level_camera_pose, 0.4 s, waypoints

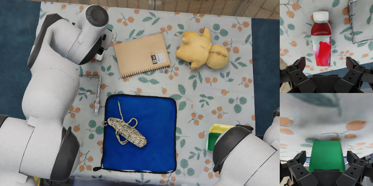R 325 1324 120, -78 62 10, -13 0 -99, 85. L -229 1225 489, -33 94 12, -36 0 -93, 85. Camera 1356, 0 97 23, 100 0 0
R581831280422562510487500401085 L443806372467594512464500407085

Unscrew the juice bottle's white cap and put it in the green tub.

R592822279422562510488500401085 L439824377468594511466500406085
